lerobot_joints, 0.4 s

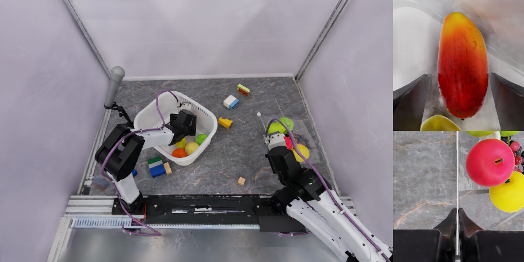R joints 33 29 31 -51 31 3, 172 -294 122, 76 -13 -64, 16 -92 37, 2. L joints -35 104 54 3 -24 -20, 380 107 29, 74 -3 -67, -8 -100 -4, 74. Camera -112 15 853, 50 3 -87, 1 -100 -3
{"right_j1.pos": 33.2, "right_j2.pos": 28.8, "right_j3.pos": 31.1, "right_j4.pos": -51.3, "right_j5.pos": 31.4, "right_j6.pos": 2.7, "right_grip.pos": 2, "left_j1.pos": -35.2, "left_j2.pos": 103.8, "left_j3.pos": 54.3, "left_j4.pos": 2.7, "left_j5.pos": -23.8, "left_j6.pos": -19.5, "left_grip.pos": 89}

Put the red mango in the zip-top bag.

{"right_j1.pos": 33.2, "right_j2.pos": 28.8, "right_j3.pos": 31.1, "right_j4.pos": -51.3, "right_j5.pos": 31.4, "right_j6.pos": 2.7, "right_grip.pos": 0, "left_j1.pos": -35.2, "left_j2.pos": 103.8, "left_j3.pos": 54.1, "left_j4.pos": 3.6, "left_j5.pos": -23.5, "left_j6.pos": -19.2, "left_grip.pos": 88}
